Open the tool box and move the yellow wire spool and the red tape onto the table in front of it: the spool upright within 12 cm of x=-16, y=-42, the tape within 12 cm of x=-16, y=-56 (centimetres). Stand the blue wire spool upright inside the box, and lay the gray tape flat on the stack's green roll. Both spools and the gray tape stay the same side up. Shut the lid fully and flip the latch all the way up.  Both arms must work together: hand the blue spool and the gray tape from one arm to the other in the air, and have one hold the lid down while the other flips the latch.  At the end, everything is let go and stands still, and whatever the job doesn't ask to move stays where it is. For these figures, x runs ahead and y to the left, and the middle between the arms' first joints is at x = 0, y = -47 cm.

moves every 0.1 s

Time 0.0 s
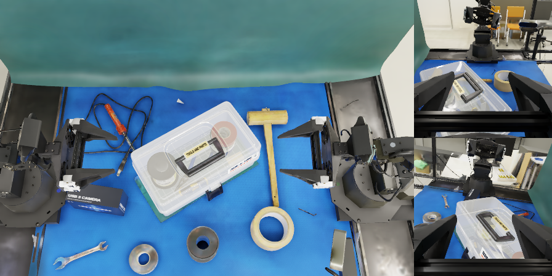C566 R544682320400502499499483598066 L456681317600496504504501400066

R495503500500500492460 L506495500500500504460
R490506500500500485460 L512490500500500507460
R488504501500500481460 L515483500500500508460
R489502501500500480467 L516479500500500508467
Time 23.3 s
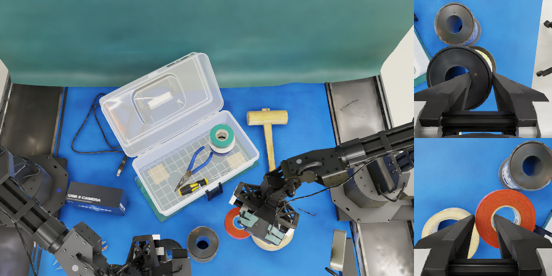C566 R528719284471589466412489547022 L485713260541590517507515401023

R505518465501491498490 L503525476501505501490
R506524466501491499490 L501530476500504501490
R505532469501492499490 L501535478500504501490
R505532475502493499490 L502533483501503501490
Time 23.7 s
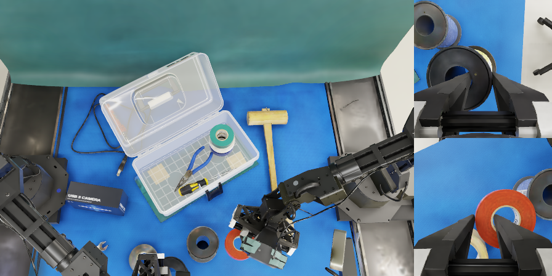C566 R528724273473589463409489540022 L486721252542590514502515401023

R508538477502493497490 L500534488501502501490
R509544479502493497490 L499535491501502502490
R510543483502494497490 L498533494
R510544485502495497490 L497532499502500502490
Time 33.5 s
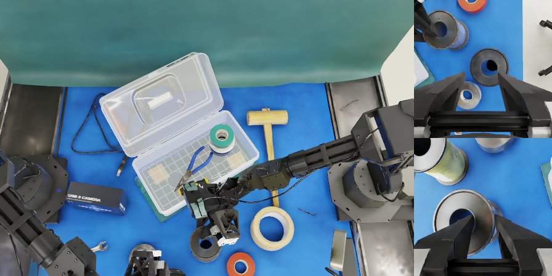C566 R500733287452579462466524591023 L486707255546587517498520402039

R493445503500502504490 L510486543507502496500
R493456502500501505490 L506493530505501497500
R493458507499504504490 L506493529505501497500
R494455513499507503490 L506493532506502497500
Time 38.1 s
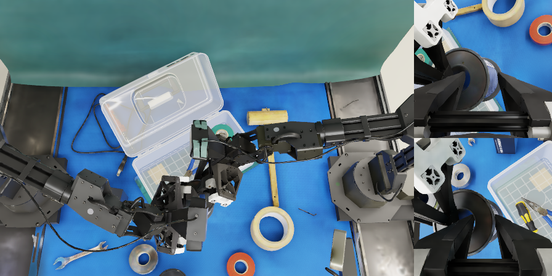C566 R498699307439577481498523597023 L500700291560576526494536407039

L502505503
L502504503
L502504503
L502504503
L502503502
L501502503
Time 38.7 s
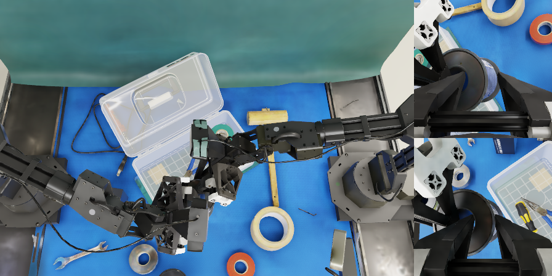C566 R498699307439577481499523597023 L501701291560576526494537407039

L500501502
L501499502
R501500498 L501499502
L500500502
R501500498 L500500502
L501499502
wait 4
L500500501501500500461
L500500501501500500461
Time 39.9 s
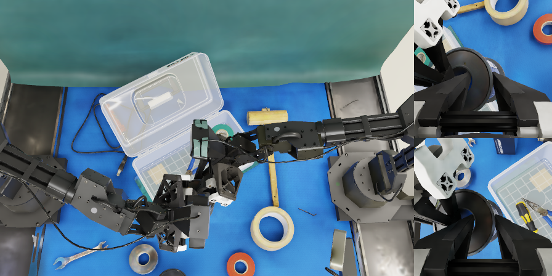C566 R498698307439577481499523597023 L501701293559576527495537407024

L499499497500501500475
L499499496500501500476
L499499496500501500476
L499499496
L500499496
L500499496
L499500496
L499499497
L500500498
L500500498
L500499498
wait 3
R500501501500500499514
R500501501500500499511
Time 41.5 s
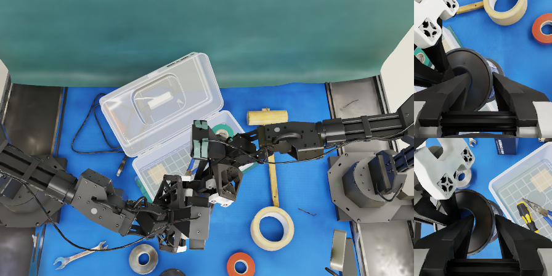C566 R498698307439577481498523597028 L501702292559576527494537407023

R500501501500500500509
L501497502
R499502501 L501498502
R500502501 L501498502
R502499502 L501498501
R504496503 L501498501
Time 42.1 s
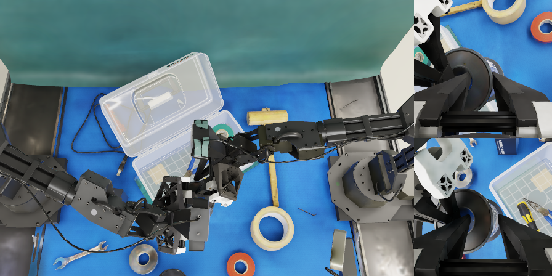C566 R498698307439576480498524597033 L501702292558577527494537407023

R510487504 L501498501
R515479506
R523475509
R529474511
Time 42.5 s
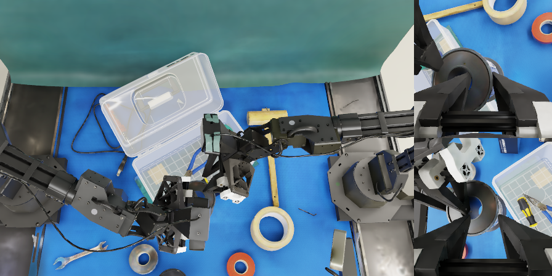C566 R504690307438576479496523597033 L501702292559576527494537407023

R523483511
R527491511 L497501506500497499490
R533496510 L494504512500494499490
R533496510 L492505514500493500490
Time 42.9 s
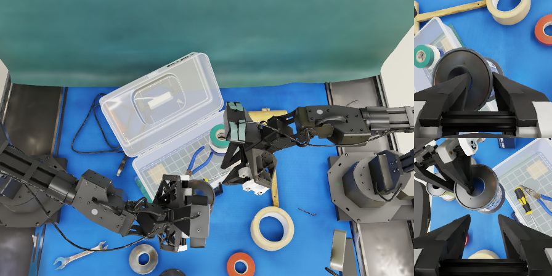C566 R514684309437575480497523597033 L501703294558576529498537407023

R535500510 L488506520501491501490
R538503510 L486506523500489500490
R538504510 L485506525500488500490
R539505510 L484508528501486500490
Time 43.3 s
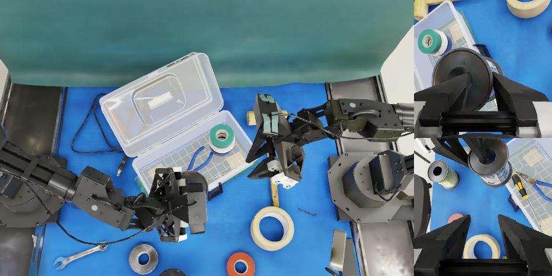C566 R527681312437575480497523597033 L497705301554576536511537408023

R540506509500501497500 L482509530501485500490
R538507509500501497500 L482509530501486501490
R538506508500500497500 L482510530501485501490
R538507509500501496500 L481510532501484501490
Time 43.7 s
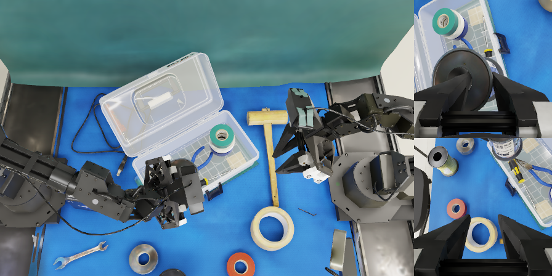C566 R541680314436575480496523597033 L492709310546576546527537411023

R534507508500501496500 L481510529501486501490
R531508507500501496500 L481514529501486500490
R530508506499500496500 L479519530501485500490
R519509505499501496500 L479526527501488501490
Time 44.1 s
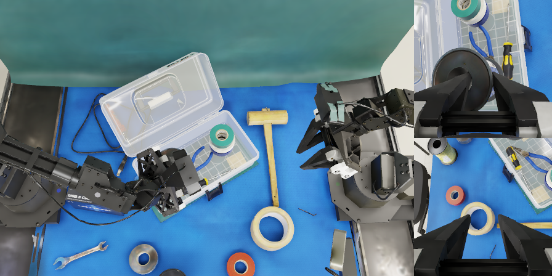C566 R553678316436575481496522597033 L487714319538576553543537417023

R507510504499501496500 L479531523501491502490
R499511502499501496500 L481535515501495502490
R497511502499500496500 L484536509501497502490
R497511502499500496500 L488528505
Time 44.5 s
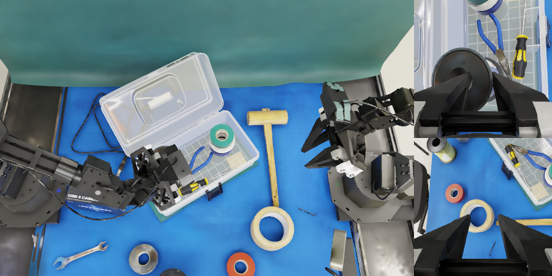C566 R555679317436575481497522597033 L482723324536576555549535420023

R497511502499501496500 L489527504502500503490
R497508502499501497500 L489527504502500503490
R498505502 L489526504502500503490
R499503501 L490520503502500504490
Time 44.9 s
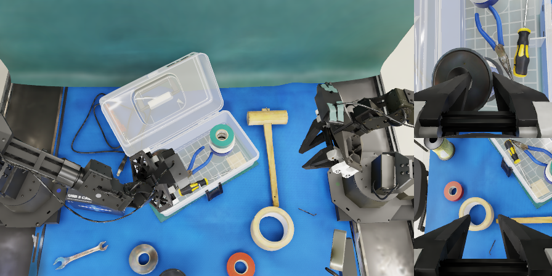C566 R554681317438576481498523597033 L481729324536575555549535420023

L491517503502500504490
L491517503501499503490
L490518503501499503490
L490517503502499504490
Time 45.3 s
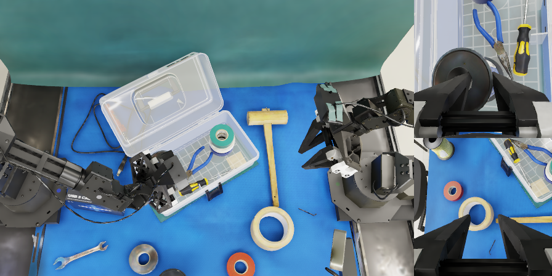C566 R554681317439576481498523597033 L480732324536575555549535420023

L490517504502500504490
L490517503502500504490
L491516503502499503490
L491513503502499503490
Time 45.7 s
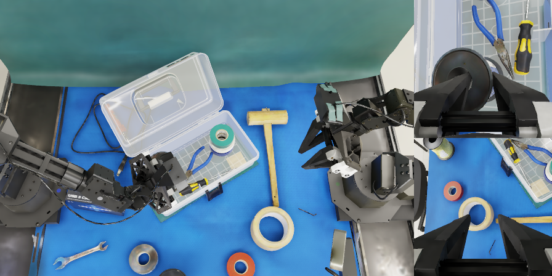C566 R554681317438576481498523597033 L480734325536575555549535420023

L491510503501500503490
L492510502501500504490
L492508503502499504490
L492507503502499503490
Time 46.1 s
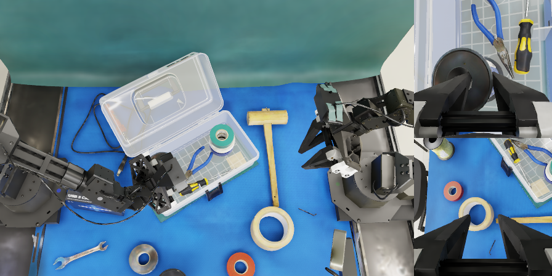C566 R554681317438576481498523597033 L480735325536575555548536420023

L492508503501499503490
L494507502501500503490
L496504501
L497502501
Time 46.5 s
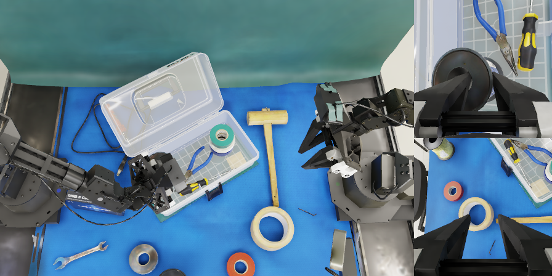C566 R554681317438576481498523597033 L478737325534575556548537421023

L498502501
hold
hold
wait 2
L500500500500500500514
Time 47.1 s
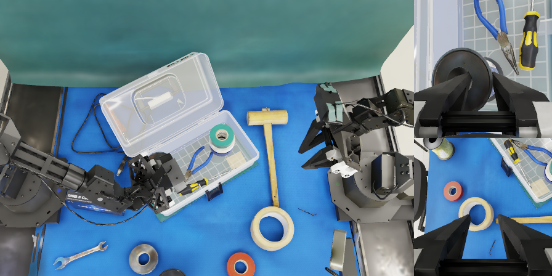C566 R554681317438576481498523597033 L478737325534576556548538421024

L500500500500500500513
L500500500500500500511
hold
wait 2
L498496497
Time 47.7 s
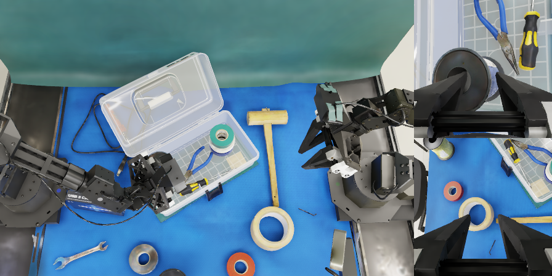C566 R554681317438576481498523597033 L478737325533575556548538421035

L497491495
L495480491
L495468487
L494461481497500497500
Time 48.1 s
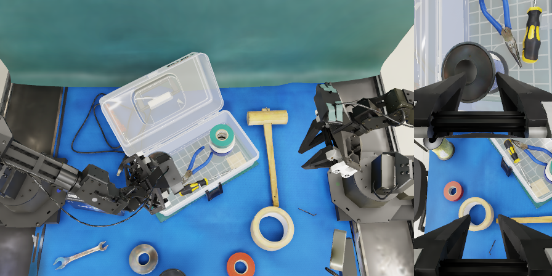C566 R554681317438576481498523597033 L475732324531576557547540421035

L493458476495500495500
L490470469492501492500
L487484462489501490500
L489495470491501493500
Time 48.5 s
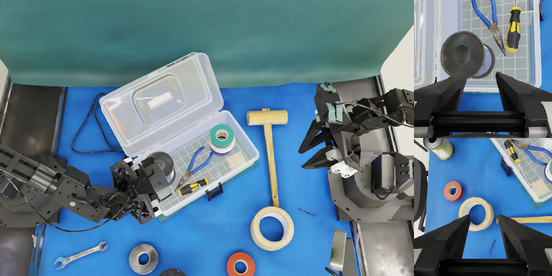C566 R554681317438576481498523597033 L471723314538577551549530418035

L488505471491501493500
L487512470489501492500
L485516464488502491500
L489511473492502494500
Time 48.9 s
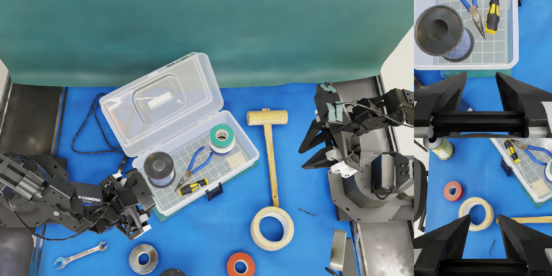C566 R554681317438576481498523597033 L467728304545579542552515416035

L488512474492502494500
L487514472490501493500
L484517465488502491500
L488512474492503494500
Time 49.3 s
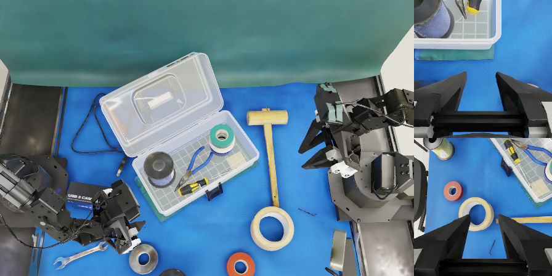C566 R554681317438576481498523597033 L463733294552579533553500415035

L489512474493503495500
L489513476492501494500
L487514474492502494500
L488515477494503496500
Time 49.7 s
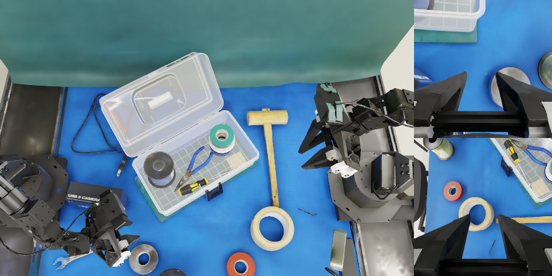C566 R554681317438576481498523597033 L460736286559577524552487416035

L492511485497503498500
L493510489498502499500
L493509490498501499500
L493509490498501499500
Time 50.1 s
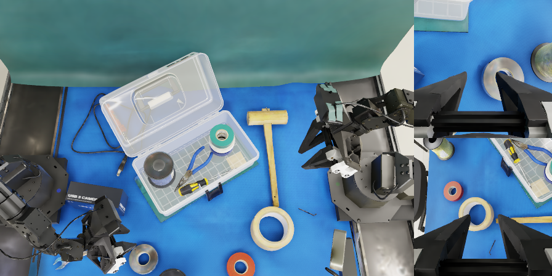C566 R554681317438576481498523597033 L458738282561576520551481416035

L493509490498502499500
L494508492
L494508493499501499500
L495507493499501499500
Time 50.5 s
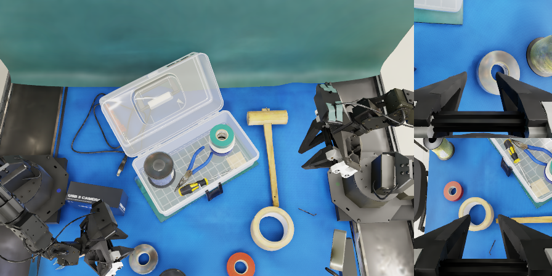C566 R554681317438576481498523597033 L457740279563576518550478417035

L495507493499501499500
L496505496
L496505499
L497504500
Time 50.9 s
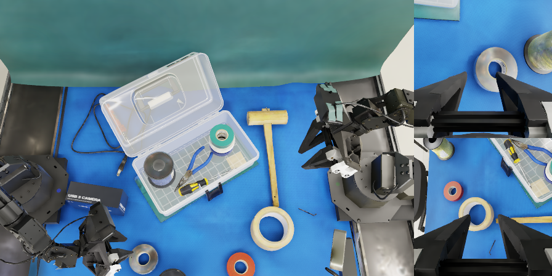C566 R554681317438576481498523597033 L456740278564575517550476417035

L497504500
L497504500
L497503500
L498503500
L499502500
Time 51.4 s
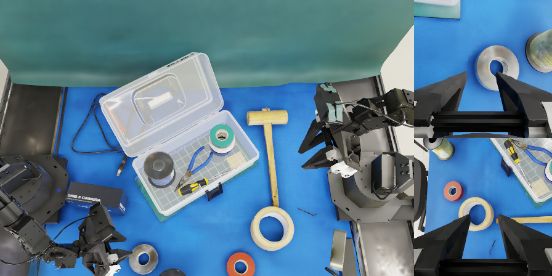C566 R554681317438576481498523597033 L456741278564575517550477416035

hold
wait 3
L504508499
L508515498
L511519497
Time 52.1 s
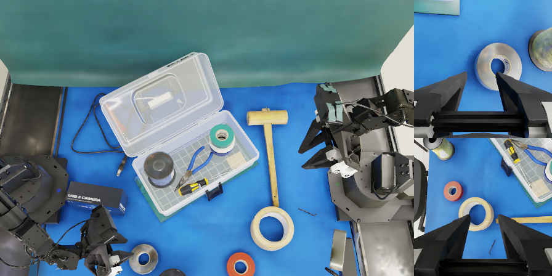C566 R554681317438576481498523597033 L457745277563576517550477416035

L512517498
L512512497
L511507496
L510505497
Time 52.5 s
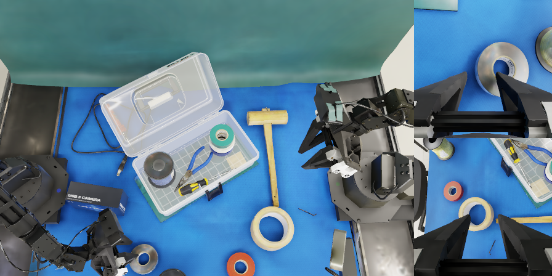C566 R554681317438576481498523597033 L459750277563576517549479416035

L510504499
L510504499
L509503499
L508503499
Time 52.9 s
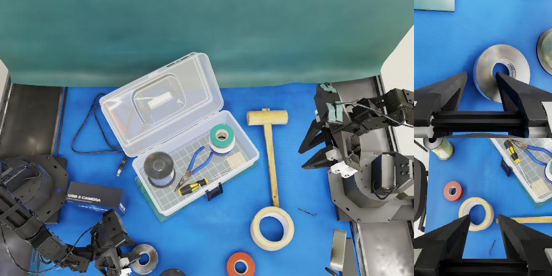C566 R554681317438576481498523597033 L460752277563576517549478416035

L508503500
L507502500
L505501500
L504500500
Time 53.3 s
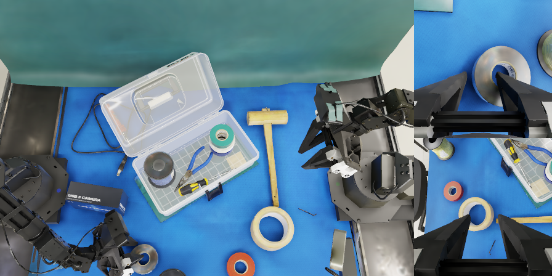C566 R554681317438576481498523597033 L461753277563575517549478416035

L504499500
L503499500
L503499500
L503499500
L502499500
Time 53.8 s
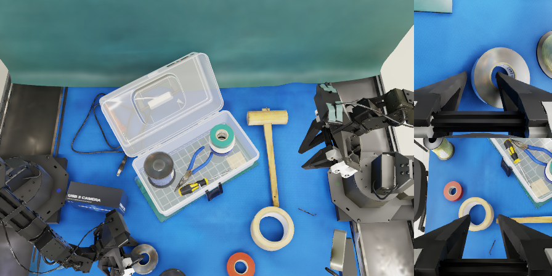C566 R554681317438576481498523597033 L462753277563575517549478416035

hold
hold
hold
hold
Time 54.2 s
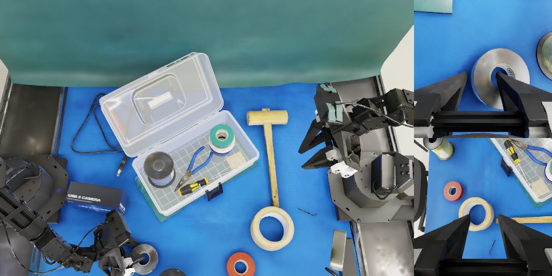C566 R554681317438576481498523597033 L462753277563575517550477416035

L501499500500500500464
L501499500500500500464
L499501500500500500474
L500500500500501500474
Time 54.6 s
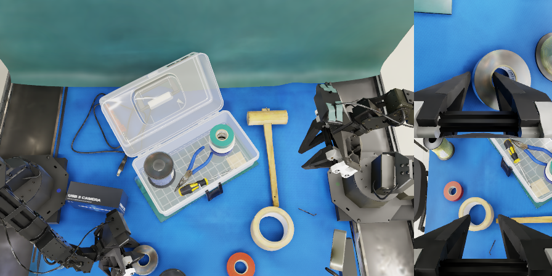C566 R554681317438576481498523597033 L462753277563575517550477416026

L500500500500501500474
R493501497502498499505 L499494500
R487502493505496499505 L499488501
R478502488508494500500 L500476500
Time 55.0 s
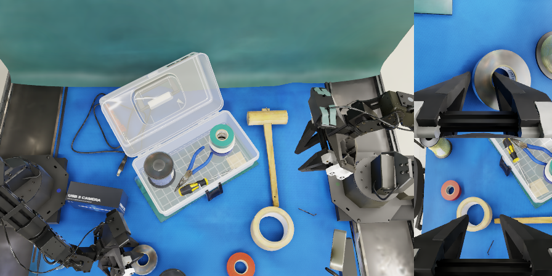C566 R552683316440578482497520598037 L462752277563576517549479416026

R472500485510492501500 L501466499
R469499484510491501500 L504458500
R469499485510492501500 L506455502
R477497489508494501500 L507464502
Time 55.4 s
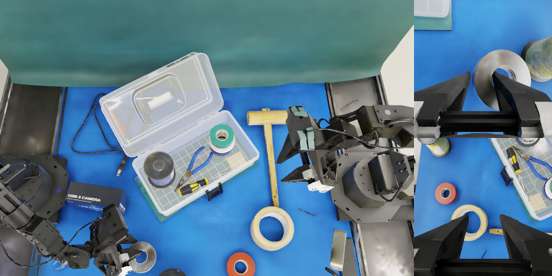C566 R542685311443581486488509599037 L463740278563576517549479415026

R479497489508494502500 L512466506498500499490
R476496489508494502500 L516464508
R478497489507494502500 L517466508498501498490
R479497489507494502500 L520468511497501498490
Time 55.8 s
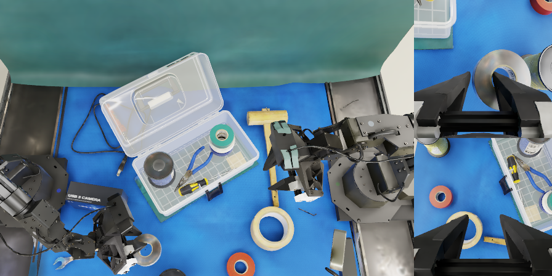C566 R535686307444582489481500598037 L467731281562577517547480414026

R478495489508494503500 L524469514498503498490
R478496487508494503500 L527468515497503498490
R478495487507494503500 L529468516497502497490
R477495487507494504500 L530467516497503497490
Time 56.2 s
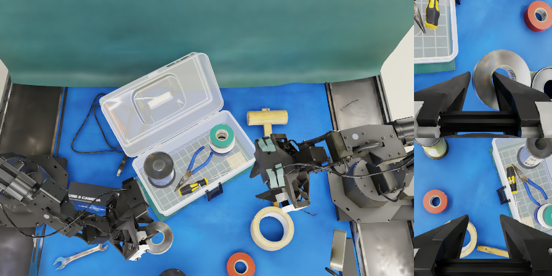C566 R528687303444582493474491596037 L475723288562577514544480413026

R477495488507495504500 L530467517497504497490
R477495487508494504500 L531466517497503497490
R477495487508494504500 L531465517497503497490
R477494487507494504500 L531465516497503497490
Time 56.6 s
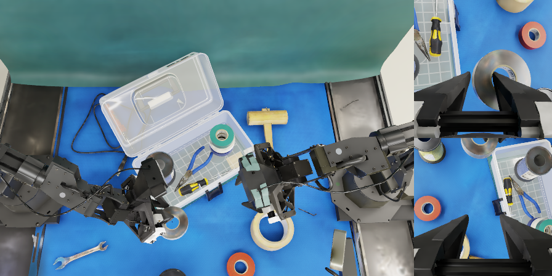C566 R520688299443582497468482593037 L485714295563577510540480411026

R478494487507494504500 L530468515497503497490
R480493488506495504500 L526473513497503497490
R483493489506495504500 L522477511498502498490
R486491491505495504500 L519480508498502498490
